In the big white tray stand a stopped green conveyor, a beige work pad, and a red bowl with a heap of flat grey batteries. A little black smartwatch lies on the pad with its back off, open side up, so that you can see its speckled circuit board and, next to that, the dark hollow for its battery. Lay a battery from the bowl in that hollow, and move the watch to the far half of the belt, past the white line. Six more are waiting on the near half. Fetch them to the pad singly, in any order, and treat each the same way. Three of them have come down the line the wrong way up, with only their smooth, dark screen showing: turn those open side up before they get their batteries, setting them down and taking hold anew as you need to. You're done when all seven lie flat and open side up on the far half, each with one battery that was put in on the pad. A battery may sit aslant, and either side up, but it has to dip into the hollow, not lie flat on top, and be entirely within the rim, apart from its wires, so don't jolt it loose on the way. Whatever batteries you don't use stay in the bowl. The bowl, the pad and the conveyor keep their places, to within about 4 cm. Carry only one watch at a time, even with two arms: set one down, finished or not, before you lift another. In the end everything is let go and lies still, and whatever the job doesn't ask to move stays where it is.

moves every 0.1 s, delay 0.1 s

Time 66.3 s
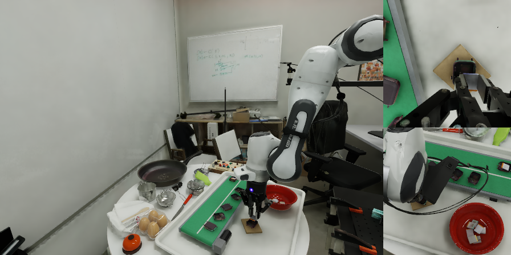C514 R557639414496600497572500430021e617481390

R498504502
hold
R499498499
R500497498
R501497498
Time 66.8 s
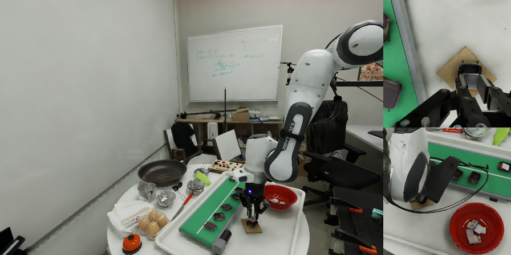C514 R556641415496600496573500431021e616483391

R502498499
R502498499
R502498499
R502498499
R502498499
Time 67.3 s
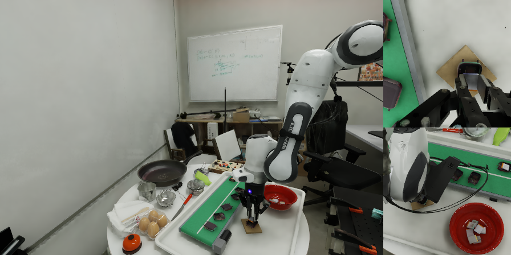C514 R556641415496600496572500431021e616483391

R502498499
R502500499
R502502499500499500490
R502505499499498501490
R502509499
R502509500
R502510501
R500509500
R499508500
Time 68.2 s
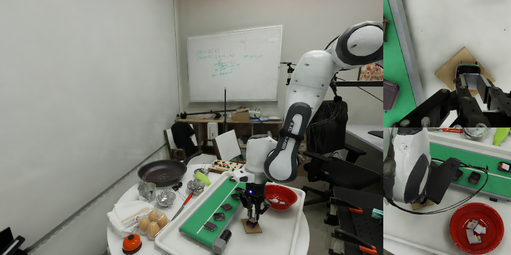C514 R557642415496600495573499432021e616483392

R498506500
R498506500
R498505501
R498504501
R498503501
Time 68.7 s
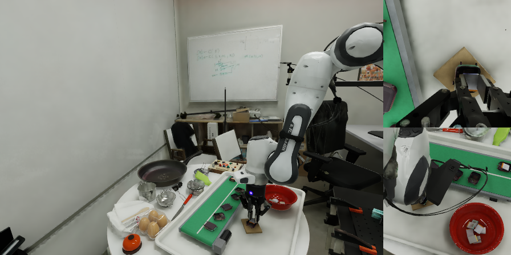C514 R557643414496600495573499432021e616484393

R498501501
R498500501500499500535
R498499501500499500535
R499499501500499500534
R500500500500500500524
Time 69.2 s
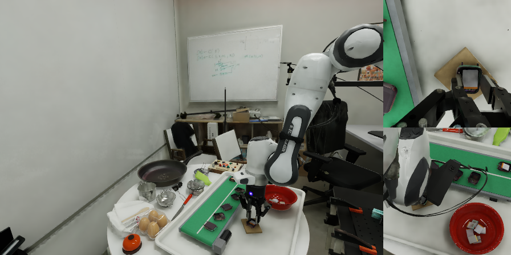C514 R557644415495600495574500432030e615485393

R500500500500500499515
R500500500500500499506
hold
hold
hold
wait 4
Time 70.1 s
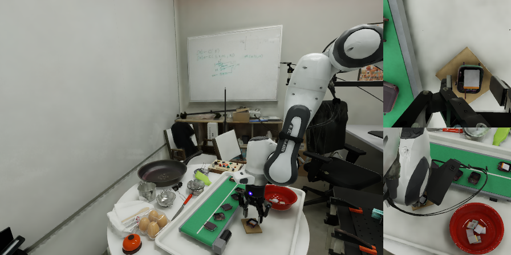C514 R556644415495600495574500432055e615485393

R501502499501500499500
R501504500502501498500
R501506500504501497500
R501508501505502496500
R500508500505503496500
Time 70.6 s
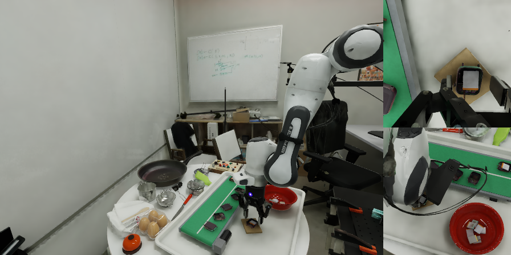C514 R557645415497600496574500433055e614485392

R500506500504503497500
R500504502503502498500
R501502503
R501501504
R501500503
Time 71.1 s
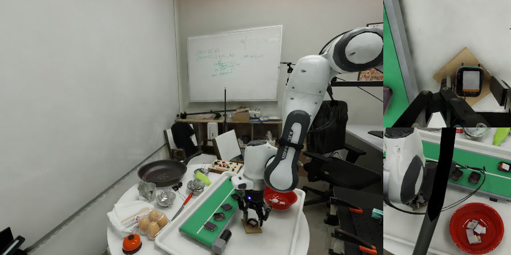C514 R556647414500600499574500432055e611487388

R501500502
hold
hold
hold
hold
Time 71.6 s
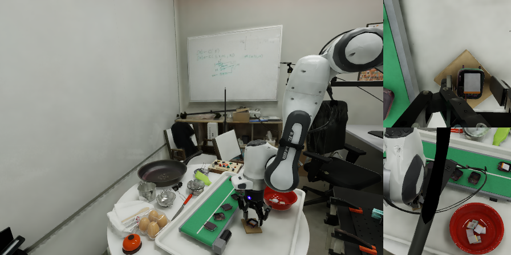C514 R557647415500600500573500431055e610487388

hold
hold
R500500500500500500460
R500500500500500500460
R500500500500500500460
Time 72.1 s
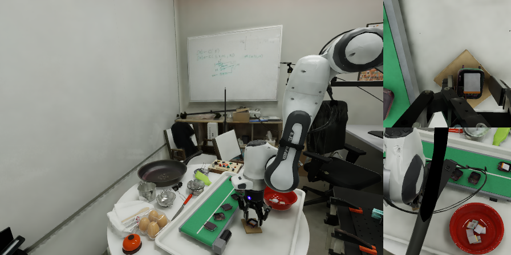C514 R557647415500600500573500431047e610487388

R500500500500500500460
R500500500500500500464
R500500500500500500464
R500500500500500500464
hold
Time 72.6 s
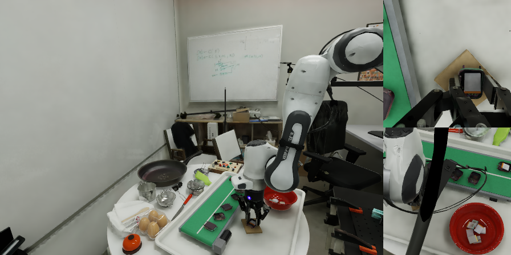C514 R557647415500600500573500431035e611486388

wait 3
R500499500
R500498500
R500492500
R500487500
R500475503
R500463505
R498455517500499500490
R497452527500498500490
R495460545499496500490
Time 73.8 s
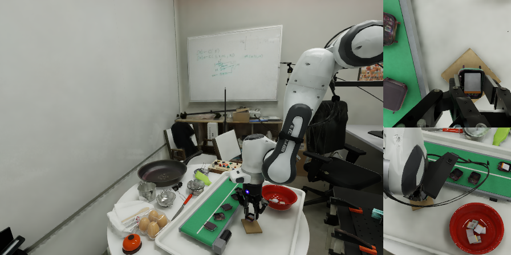C514 R555639417501600501572500431035e613483387

R492470560499494501490
R490482575499493501490
R487492582499492501490
R483499585499491500490
R479505586499491500490
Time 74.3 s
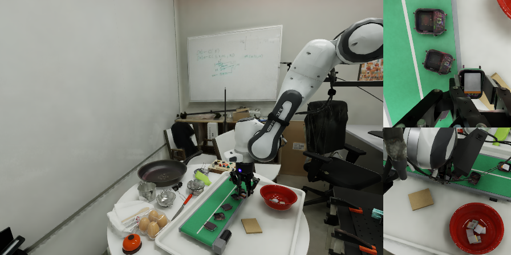C514 R553629441501600502575500433035e619481393

R477509583498491501490
R476511581498491501490
R478514569498492501490
R479517558498493502490
R482520540498494502490
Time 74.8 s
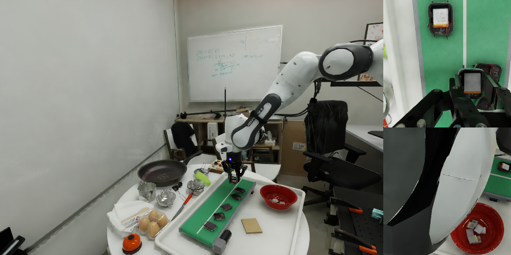C514 R548629470502600502579500439035e617493405

R485522527498495502490
R488521515498496502490
R490519508498496502490
R493514504498496502490
R494510503498497502490
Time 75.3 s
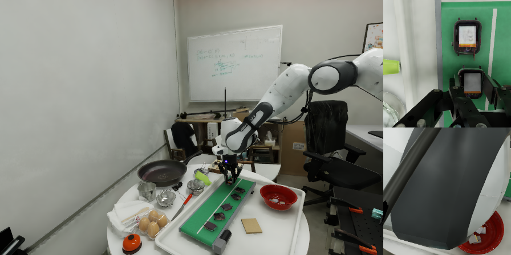C514 R546636478503600502580499440035e614502410

R494505502498497503490
R495503502498497503490
R495501502498497503490
R495501502498497503490
R496501501498497503490
R496501501498497503490
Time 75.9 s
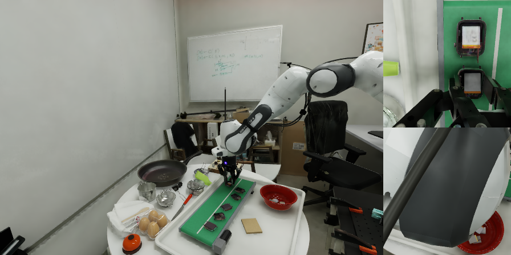C514 R545638479503600502581499441035e613505411

R497501501498498502490
R497501501
R498501501499500501516
R498500499500500501516
R499500498500500501516
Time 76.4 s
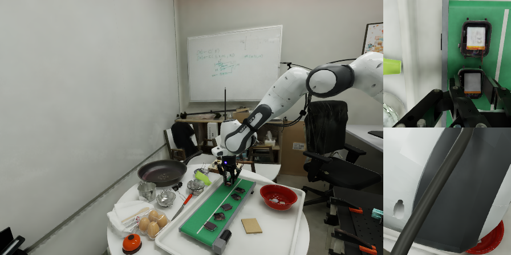C514 R545639479501600501582500443038e614505412

R499499498500500501510
hold
hold
hold
hold
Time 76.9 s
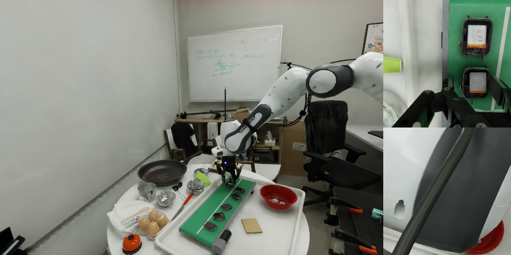C514 R544639479500600500582500443051e614506412

hold
hold
hold
hold
hold
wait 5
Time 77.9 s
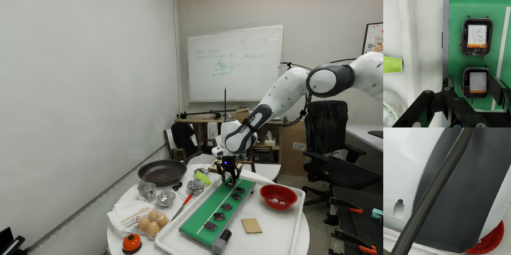C514 R544639479500600501582501443051e614505412

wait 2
R501495499500501499500
R501491499
R502484497500509499500
R504480494499516499500
R508479488499531499500
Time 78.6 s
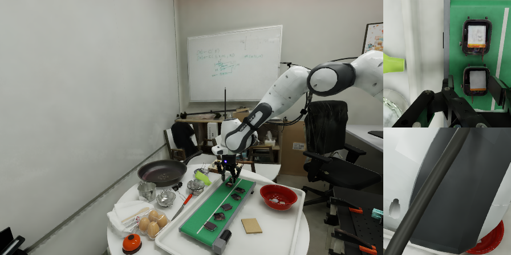C514 R544637479499600501582501442051e614504412

R511481483499542498500
R514487478499555498500
R515492475499563498500
R516496474499568498500
R516498474500570499500
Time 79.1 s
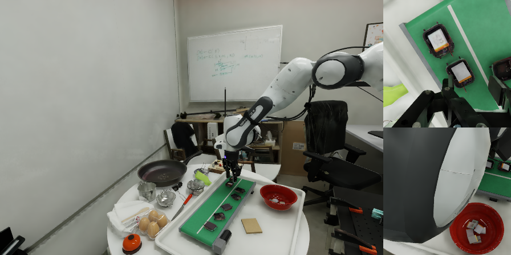C514 R547631474499600500535500406051e613497405

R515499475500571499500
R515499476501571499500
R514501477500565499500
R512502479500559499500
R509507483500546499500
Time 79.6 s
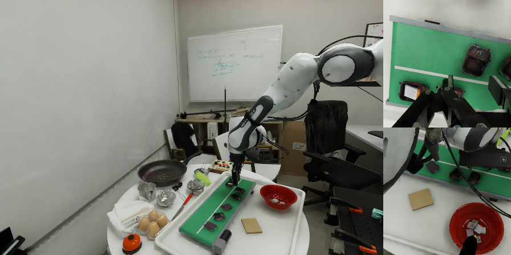C514 R552631467499600500452499412051e610493396

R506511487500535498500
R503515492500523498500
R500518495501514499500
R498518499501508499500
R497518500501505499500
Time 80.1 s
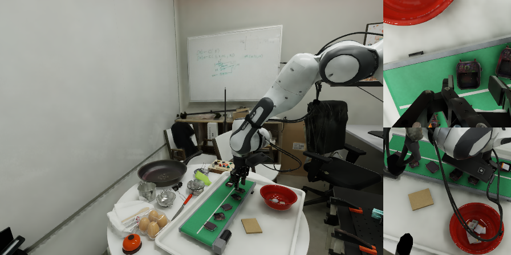C514 R555634463499600499425499434051e608492392

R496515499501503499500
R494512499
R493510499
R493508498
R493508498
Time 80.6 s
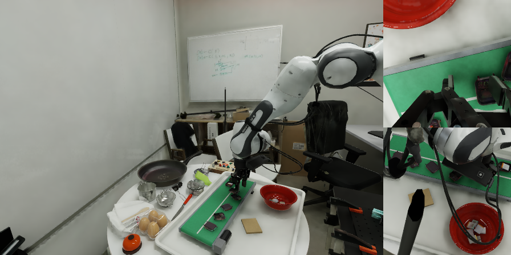C514 R556636463499600500423500436051e607493393

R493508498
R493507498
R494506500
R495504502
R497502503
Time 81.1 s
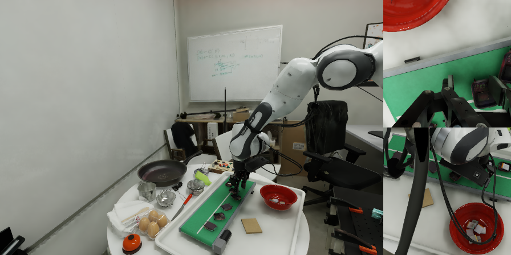C514 R555638462500600500422500437051e606495392

R497501504
R497501503
R497501503
R497501503
R497501503
R497501503
R497501503
R497501503
R497501503
R497497503
R497493503
R495487503500498499500
R494482502500495499500
R494480500499490498495
R494479497498486498495
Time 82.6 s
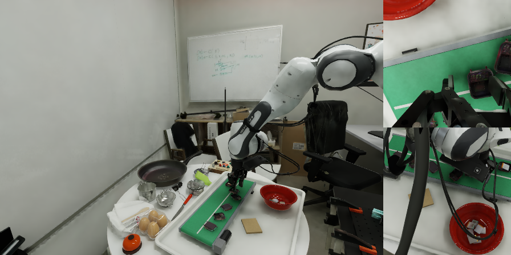C514 R552636463498600502423500437051e606495392

R494483495498483497495
R494488494497481498500
R497494493497483498500
R499498493497485498500
R503500495497489497500
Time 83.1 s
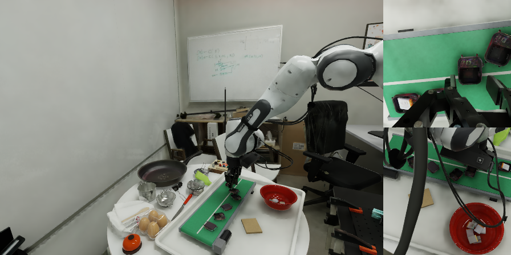C514 R546633463498600503434501425046e606495392

R506501497497492497500
R508499498497494498500
R508498498497495498500
R508496498497496498500
R508496498497496498500
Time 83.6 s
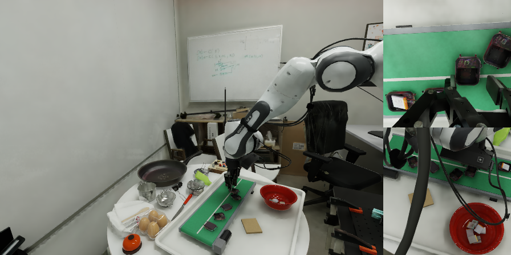C514 R546634463499600503437502422046e605496392

R508496498497496498500
R507495499497497499500
R505495499498498499500
R503495498
R501496497
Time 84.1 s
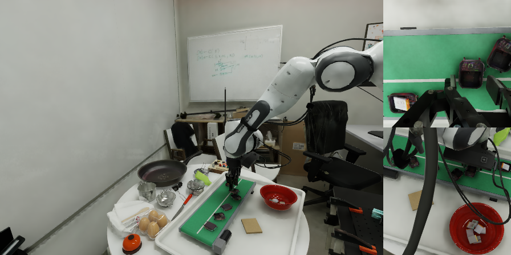C514 R548634463501600501439501420046e606496393

R500497496
R500498497
R501499498
R502500499
R503500499
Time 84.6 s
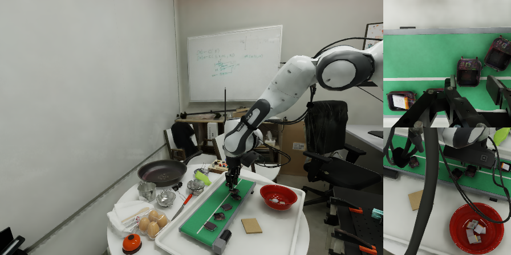C514 R547633463501600500440501420046e606495393

R503500499
R502500499
hold
hold
hold
hold
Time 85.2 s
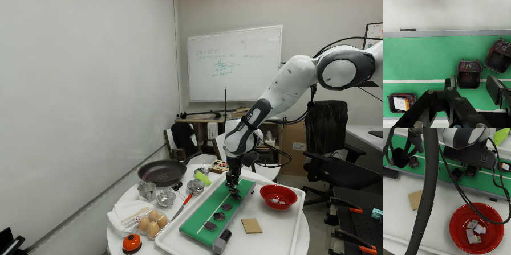C514 R548633462501600500440500420046e607495393

hold
R498504501
R497507501
R497511501
R496515502
R496517504
R496518505
R495516507
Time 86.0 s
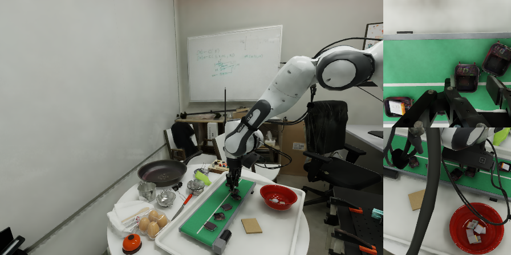C514 R548635461501600499440500420046e606495393

R494514508
R492511509
R492510509
R491509509
R491509509
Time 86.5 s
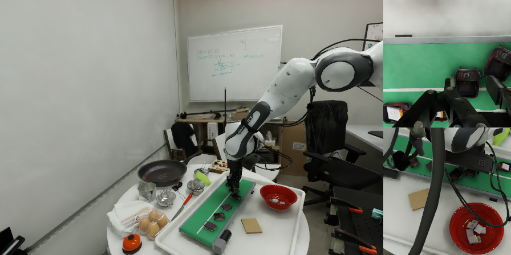C514 R549637460502600498440500420046e606496393

R491509510
R493508508
R495507506
R496504503
R497501501
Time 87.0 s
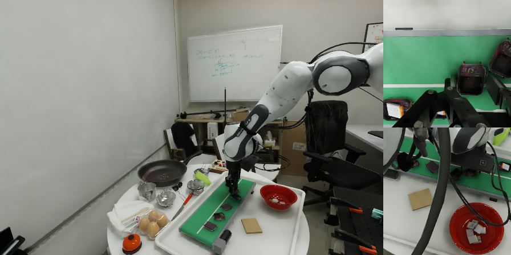C514 R547639463501600501440501420046e605499394

R498498499
R499497498
R501498498
R502498498
R502498498
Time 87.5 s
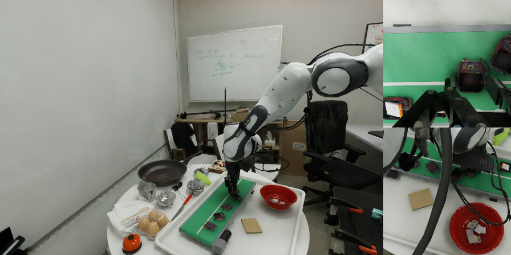C514 R546639463501600501440501420046e604500394

R502498498
R502498498
R502498498
R502498498
R502498498500500500460
R502498498500500500460
R502498498500500500460
R502498498500500500464
R501499498500500500464
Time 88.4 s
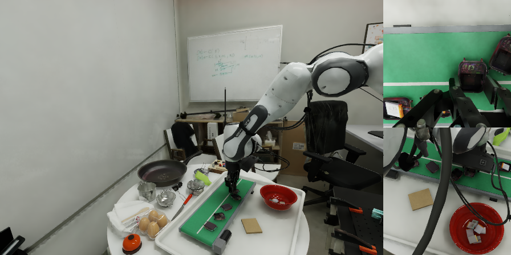C514 R546639463501600501440501420035e604499394

R501499499500500500464
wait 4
R499500500
R499499500
R499493500
R500488500
R501480495500499500490
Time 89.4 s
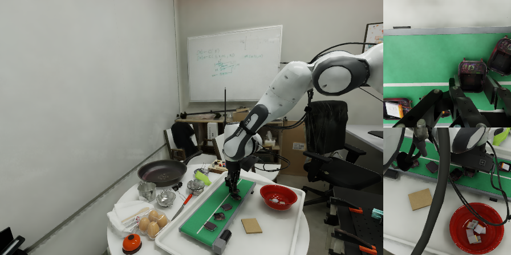C514 R546638462500600500440501420035e605499394

R503474491
R507473476500495499490
R511475463500491498490
R516483443500486498490
R519489431501483498490
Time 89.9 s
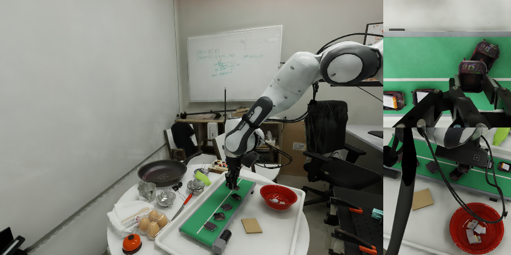C514 R545631455499600500443499418035e607491389

R521496423502481498490
R522500419502479498490
R520506425502480499490
R519511434501481499490
R516519453501485500490
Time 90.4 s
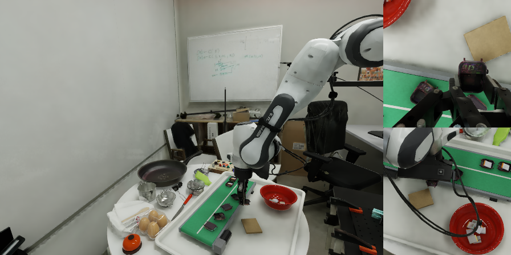C514 R549631429500600500459500409035e610482378

R512526469501488500490
R507529486502492500490
R503532497502495500490
R499530504501497500490
R497527507
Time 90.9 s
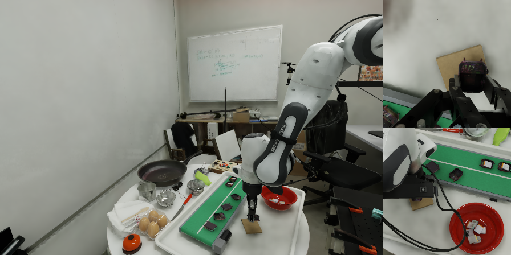C514 R554640413501600501471501404035e609483375

R494521508
R491516509
R490513509
R490511508
R491509507
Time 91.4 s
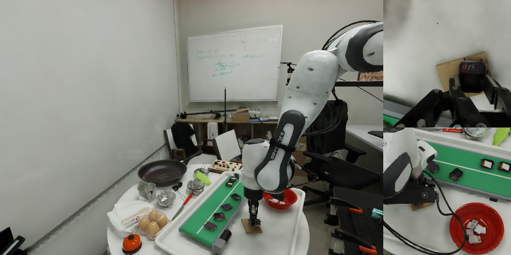C514 R556644413502600501472501404035e607486376

R491509507
R491508507
R492507507
R495506505
R497504502
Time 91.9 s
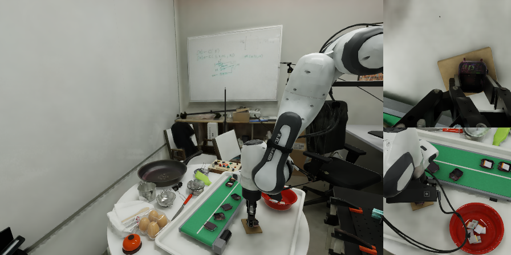C514 R554646414501600501472501404035e606487377

R499501500500500500520
R500499499500500500520
R500498499500500500520
R501498499500500500513
R501498499
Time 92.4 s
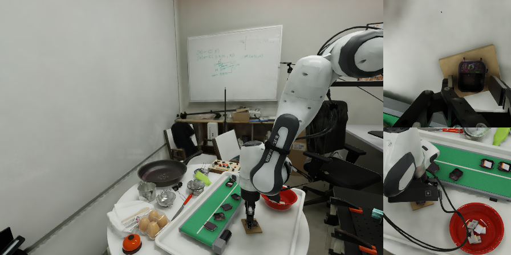C514 R553647415501600501473501404053e605489378

R501498499
R501498499
R501498499
R501498499
R501498499
R501498499
R501498499
R501498499
R501498499
R502498499
R502499499
R502499499
R502500499
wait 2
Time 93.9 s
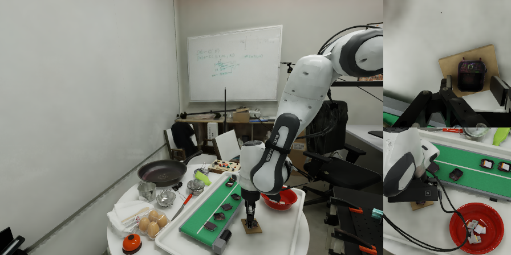C514 R553647415500600501472501404055e605488378

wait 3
R500494501
R500489501
R502475502500501500500
R505464502500503499500
R515457507499509499500
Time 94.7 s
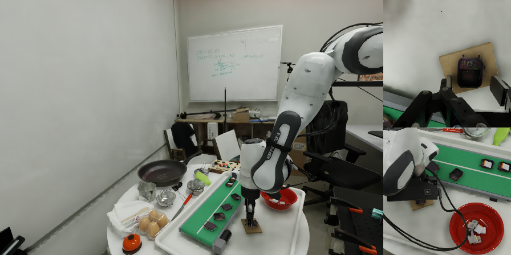C514 R553643415499600501473501404055e607486377

R524453510497516498500
R542462519496528498475
R555472526495538497475
R569485534494547496478
R576493538493554496488
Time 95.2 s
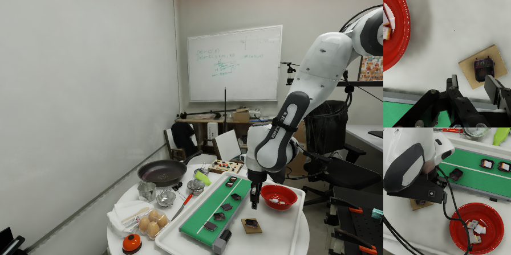C514 R563630423500600500447500415037e616476376

R578498541493557495500
R577499543493558495500
R567503538493553495500
R558507533494548496500
R541517524495537496500
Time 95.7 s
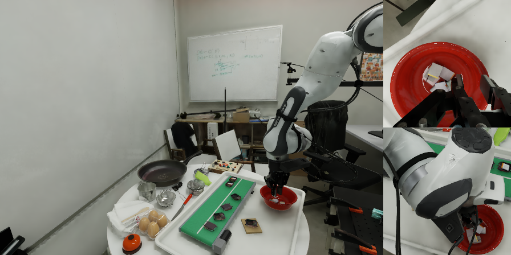C514 R590630438502600494408500462030e622473381

R529527518496528496500
R515533511497517496500
R505536507497510497500
R497530507498506498500
R495524508499504499500
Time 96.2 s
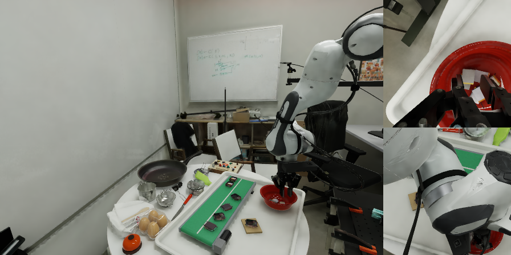C514 R604636442502599488400501495030e621477388

R495516510
R496511511
R496508511
R496507510
R496508509
